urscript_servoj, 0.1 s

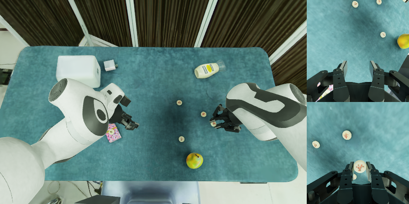R joints -17 6 9 -144 35 140 -41, 436 -246 100, -3 39 -92, -65 -71 -28, 24. L joints -18 -10 6 -155 -48 144 24, 395 109 156, 4 -47 -88, -65 -68 33, 45. Camera 204 10 854, 37 3 -93, 9 -100 1
servoj([-0.2898, 0.1003, 0.1598, -2.5181, 0.6046, 2.4348, -0.7083]) # right
rq_move(183) # right
servoj([-0.3094, -0.1710, 0.1112, -2.7106, -0.8409, 2.5135, 0.4207]) # left
rq_move(121) # left

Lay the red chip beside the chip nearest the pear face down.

servoj([-0.3131, 0.0761, 0.1532, -2.4916, 0.6866, 2.3022, -0.7731]) # right
rq_move(255) # right
servoj([-0.3307, -0.1658, 0.1147, -2.6875, -0.9528, 2.4684, 0.4817]) # left
